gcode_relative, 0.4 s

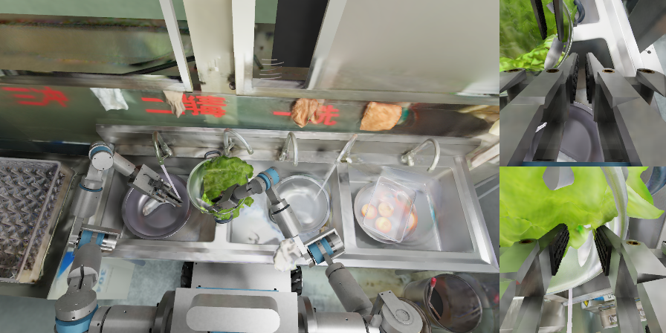R 435 134 69, 5 52 -85, -92 36 17, 28. L 408 259 173, -21 -56 -80, -97 24 9, 8. Camera 70 -18 1277, 42 0 -91, 3 -100 2

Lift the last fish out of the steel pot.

T1 G91 G1 X-0.4 Y2.5 Z-5.7 A0.0 B0.0 C0.0 S27.6
T2 G91 G1 X0.0 Y0.0 Z0.0 A0.0 B0.0 C0.0 S6.4
